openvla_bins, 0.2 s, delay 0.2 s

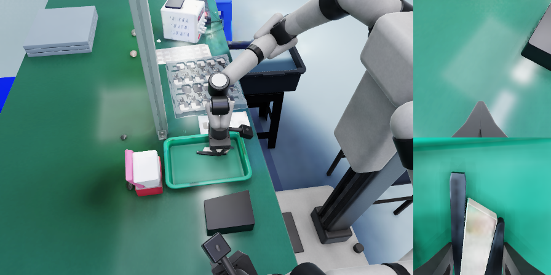R 41 41 1019, 0 62 79, 7 79 -61, 35. L 16 287 655, -44 1 90, 79 -48 39, 0. Camera 834, 0 -63 -78

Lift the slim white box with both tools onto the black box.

132 151 97 128 125 126 84 128 128 128 128 128 128 0
